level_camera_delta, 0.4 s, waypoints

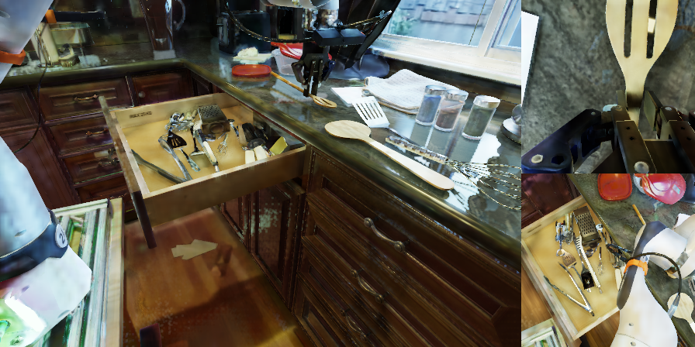R 146 264 836, -3 100 1, -91 -2 -42, 19. Camera 293, 0 55 83, 100 0 0

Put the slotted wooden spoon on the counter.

R505511505499501497481
